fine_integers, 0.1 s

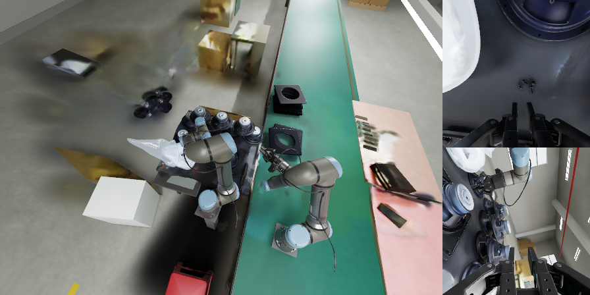R 475 52 249, 44 90 0, 22 -11 97, 23. L 461 529 59, 0 0 -100, 99 16 0, 17. Camera -263 91 1304, 51 19 -84, 37 -93 1
47485,5218,24920,7225,19938,21115,2343,46059,52873,5896,20390,23868,-69,1654

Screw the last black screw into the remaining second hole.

47495,5234,24930,7248,19939,21126,2396,46072,52888,5976,20338,23838,63,1696
